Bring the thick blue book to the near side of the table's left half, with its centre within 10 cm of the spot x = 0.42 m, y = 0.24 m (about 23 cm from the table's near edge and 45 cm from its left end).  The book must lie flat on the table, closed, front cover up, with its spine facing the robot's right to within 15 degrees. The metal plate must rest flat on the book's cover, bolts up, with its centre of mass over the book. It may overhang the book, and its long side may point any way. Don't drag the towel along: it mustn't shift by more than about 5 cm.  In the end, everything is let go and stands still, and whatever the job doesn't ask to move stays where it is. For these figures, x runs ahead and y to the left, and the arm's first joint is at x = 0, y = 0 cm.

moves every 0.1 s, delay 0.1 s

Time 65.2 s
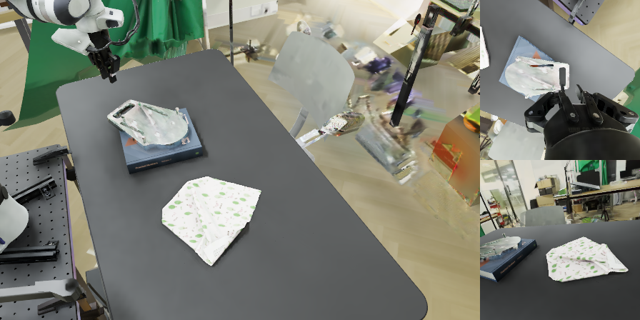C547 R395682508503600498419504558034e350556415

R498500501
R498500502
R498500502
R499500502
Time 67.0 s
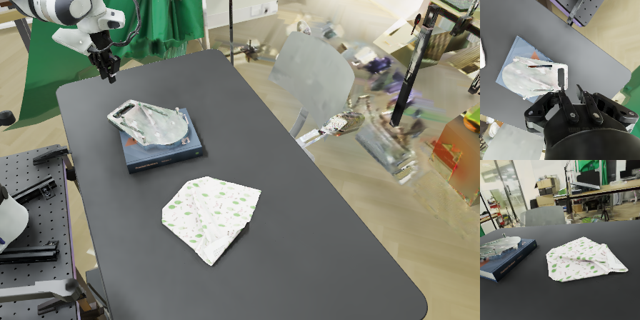C547 R394683508500600498418501558034e351556416

hold
hold
hold
hold
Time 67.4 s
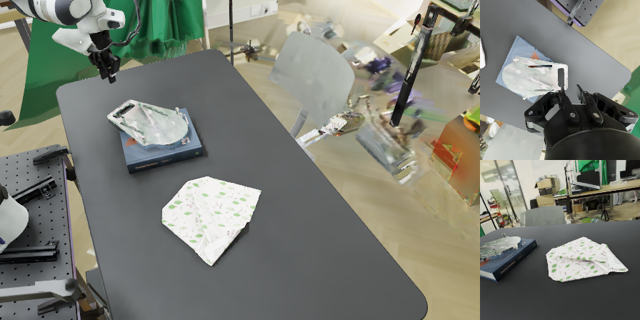C547 R394683508500600498418501558034e351556416

hold
hold
hold
hold
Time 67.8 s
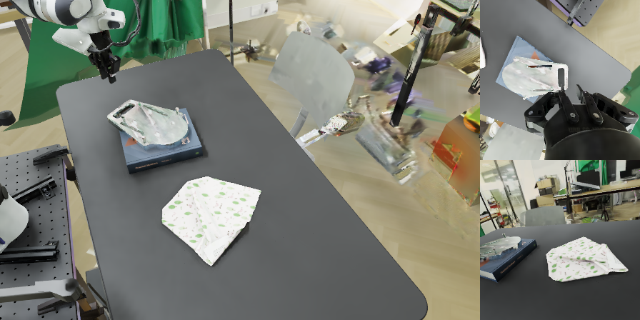C547 R395683508500600498418501558034e351556416

done
